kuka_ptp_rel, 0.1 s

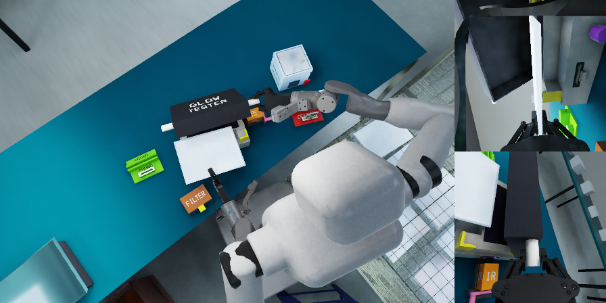R joints 37 61 -60 -115 6 11 17, 444 -57 267, 54 71 -45, 70 -9 71, 23. L joints 42 11 21 -101 81 25 33, 311 181 135, 100 5 -3, -3 1 -100, 5. Camera 64 237 1263, 24 -12 -96, -43 -90 1

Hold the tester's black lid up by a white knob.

R: GRIP(22.8)
L: PTP_REL {A1 -0.95, A2 -0.69, A3 0.42, A4 0.92, A5 0.15, A6 0.10, A7 0.03}
L: GRIP(0.0)
